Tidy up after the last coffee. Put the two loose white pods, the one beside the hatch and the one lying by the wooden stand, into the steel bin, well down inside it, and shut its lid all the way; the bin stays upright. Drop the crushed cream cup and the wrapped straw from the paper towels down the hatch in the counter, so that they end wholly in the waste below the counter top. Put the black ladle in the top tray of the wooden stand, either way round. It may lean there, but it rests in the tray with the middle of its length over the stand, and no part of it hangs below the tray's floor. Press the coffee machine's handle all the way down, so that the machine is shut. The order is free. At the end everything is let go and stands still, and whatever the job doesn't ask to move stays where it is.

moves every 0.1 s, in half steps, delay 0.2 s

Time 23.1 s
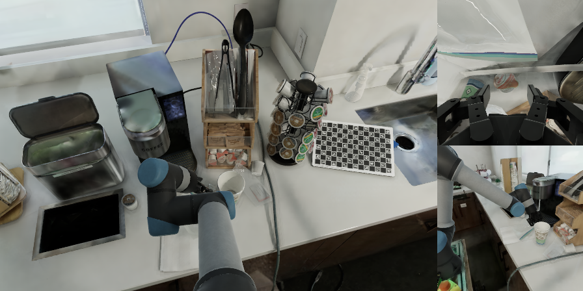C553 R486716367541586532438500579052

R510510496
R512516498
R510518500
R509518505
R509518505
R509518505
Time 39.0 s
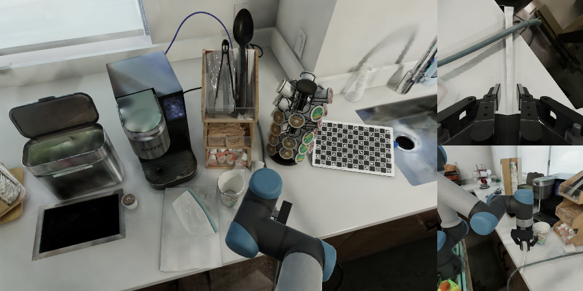C553 R526716329500600500458500409023

R500502500498498500500
R500504500
R500506500
R500506500
R500506498
R500506498
R500508498
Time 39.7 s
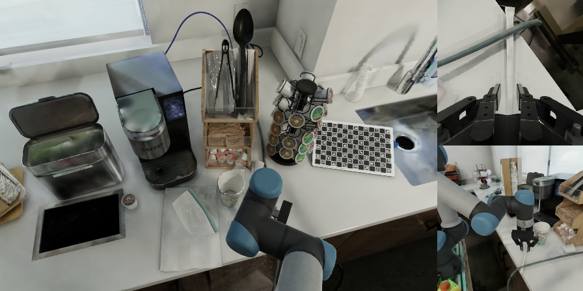C553 R526717329500600499459499409023

R500508498
R498508498
R498506498
R498508498
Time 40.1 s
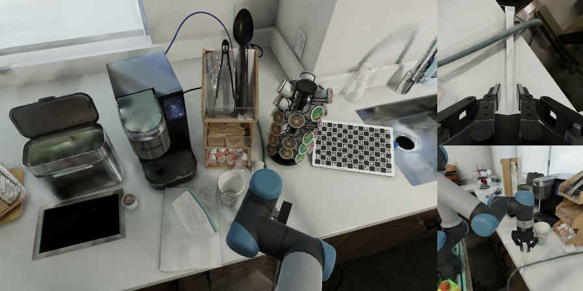C553 R526718329500600500459499409023

R500508498
R500510498
R500508498
R497508496
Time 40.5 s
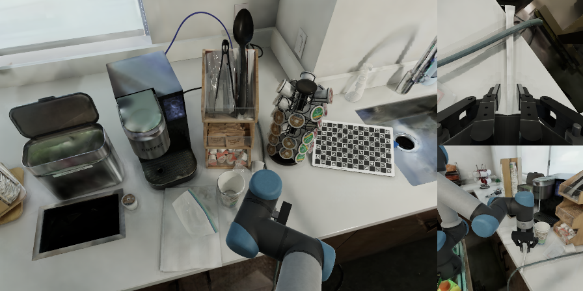C553 R526719329500600500459499409023

R498506498
R498508498
R498508498
R498508498
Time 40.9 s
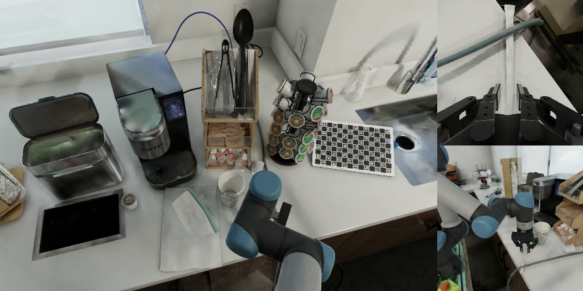C553 R526720329500600499459499409023

R498508498
R498508498
R498508498
R498508498
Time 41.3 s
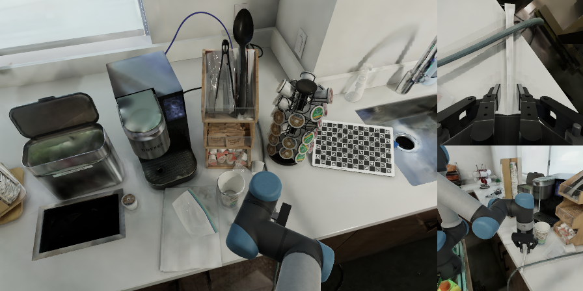C553 R526721329500600500459499409023

R498508498
R498508498
R498508498
R498508498
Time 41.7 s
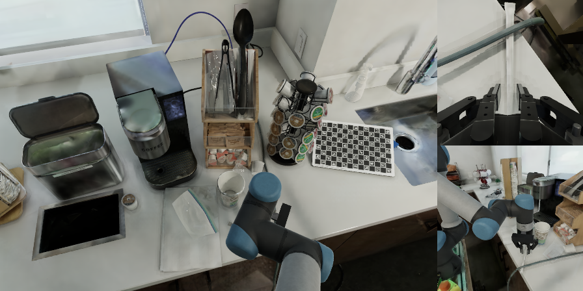C553 R526722329500600500459499409023

R498508498
R498508498
R498508498
R498508498
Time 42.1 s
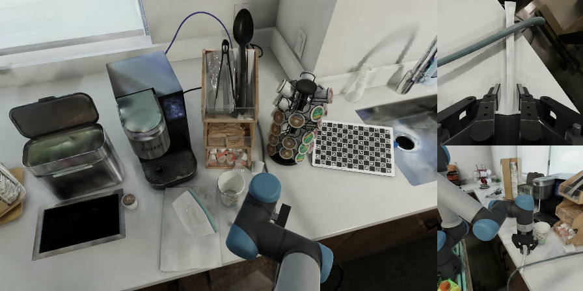C553 R526723329500600500459499409023

R498508498
R498508498
R497508496
R497508496
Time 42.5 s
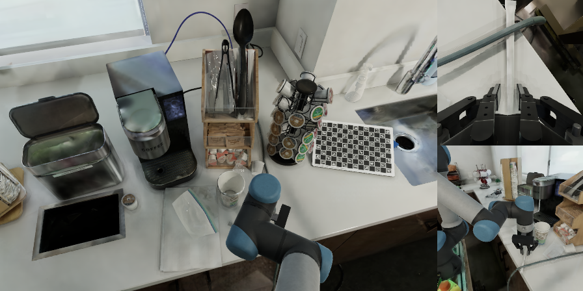C553 R526724329500600500459499409023

R498506498
R498506498
R498508498
R498506498
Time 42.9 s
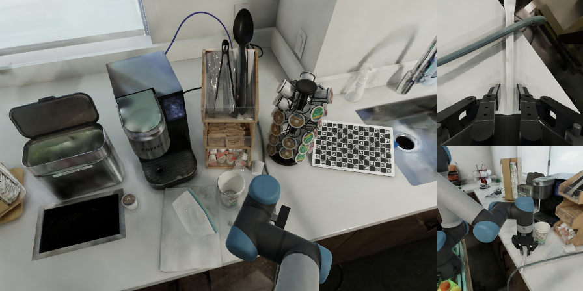C553 R526724329500600499459499409023

R498506500
R498506498
R498508498
R498506498
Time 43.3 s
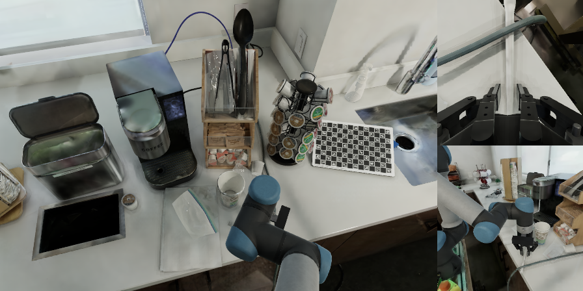C553 R526725329500600499459499409023

R500500500
hold
hold
hold
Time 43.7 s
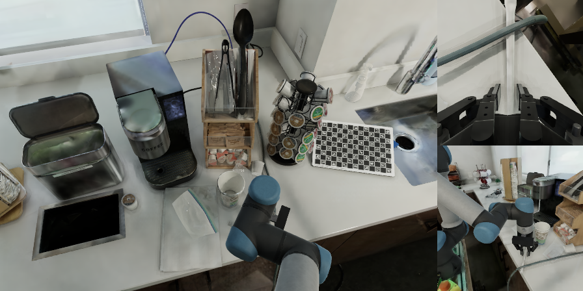C553 R526725329500600500459500409023

hold
hold
R500500500500500500477
R500500500500500500477
R500500500500500500477
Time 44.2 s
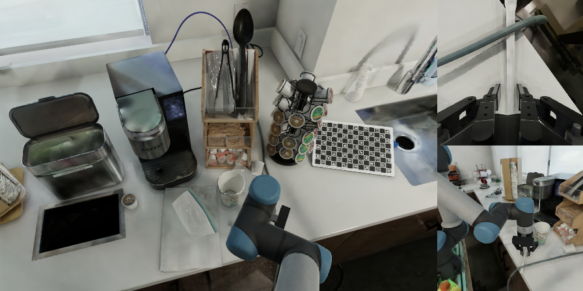C553 R526725329500600499459499409023

R500502500500500500491
R498500500500500500492
R500500500500500500492
hold
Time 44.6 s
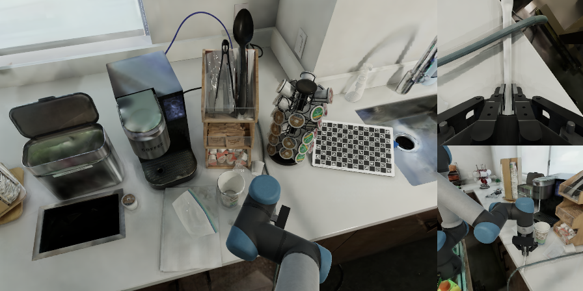C553 R526725329500600499459499409008

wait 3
R485496505503500504492
R471492511503500508492
R462486517506500509492
R463484519506500511492
R459478519509500515492
R455474522509500517492
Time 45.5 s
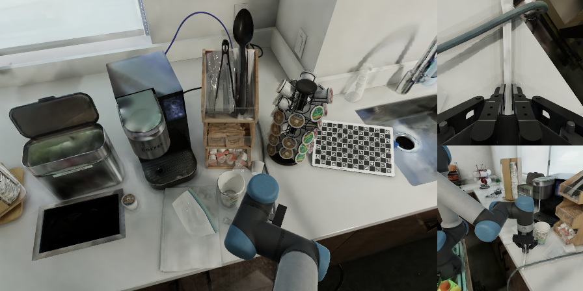C553 R522724331496600501459499409008

R460460517509500519492
R468450512509500519492
R476424502509500519492
R479406496511500516492
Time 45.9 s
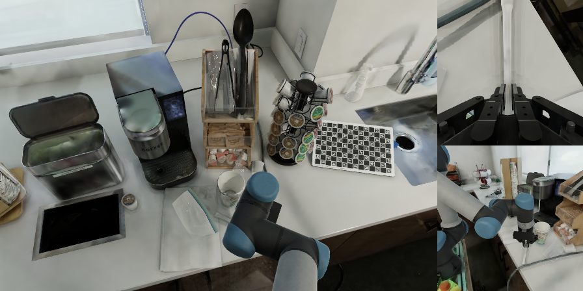C553 R514720334485599506459499409008

R470398493508500511492
R458404493505500507492
R455424498
R461440499
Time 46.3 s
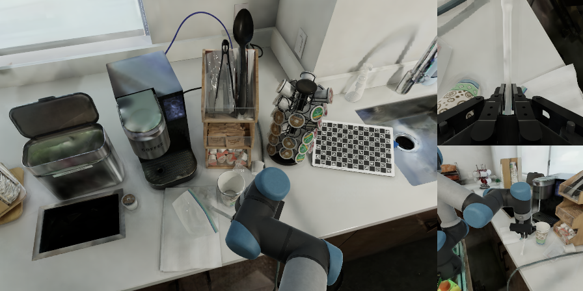C553 R509705333476597510459499409008

R478466502
R490480502
R498492502
R498492502
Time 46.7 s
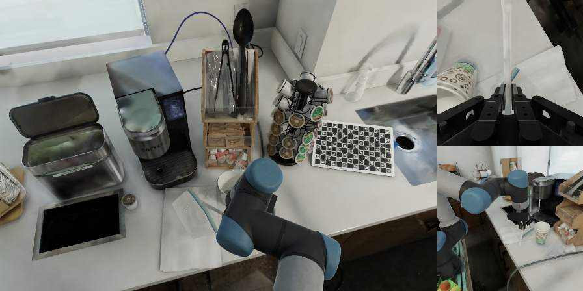C553 R504697332475596510459499409008

R498492502
R498494502
hold
hold
hold
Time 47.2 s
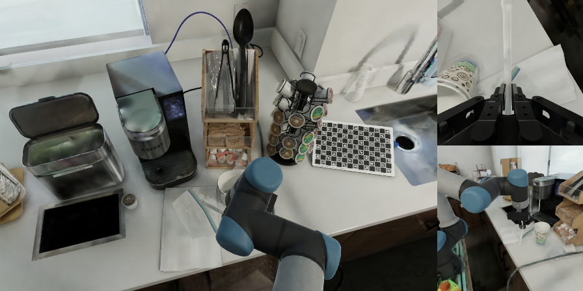C553 R503696333475596511459499409008

hold
R480498501500498502492
R458496503
R422494505503494504492
R402492509503494504492
R376488511503490506492
R364488513501492508492
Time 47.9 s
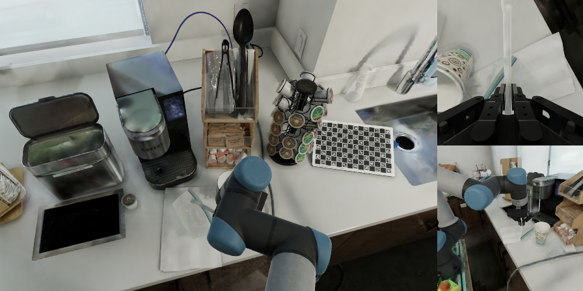C553 R494695333473596511461500408008

R356490513501490508492
R354492513501490508492
R356494513501490506492
R354496513501490508492
